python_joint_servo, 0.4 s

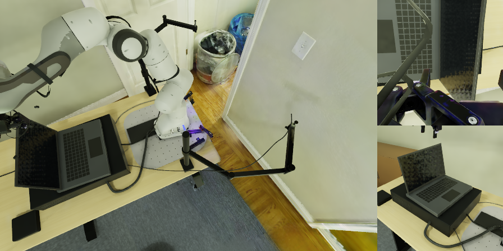R joints -53 -22 -114 -84 -22 101 107, 660 -6 336, 14 0 -99, 99 -7 14, 84. Camera 169 540 1018, -18 -40 -90, -91 41 0
arm.servo_j([-0.923, -0.391, -1.998, -1.463, -0.392, 1.769, 1.868])
arm.gripper.move(0.084)

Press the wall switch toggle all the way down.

arm.servo_j([-1.304, 0.063, -1.844, -1.721, 0.052, 1.825, 1.581])
